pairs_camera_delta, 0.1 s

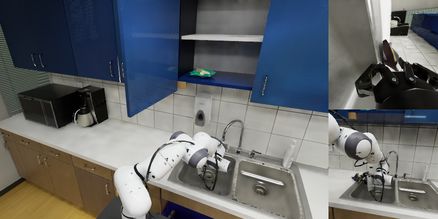R 188 342 1487, -71 -13 69, -12 -95 -30, 51. Camera 962, 0 -91 -41

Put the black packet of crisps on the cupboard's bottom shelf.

position x=+1 y=+0 z=-1 rotation rx=-0.2 ry=+0.1 rz=-0.2 grip=-1
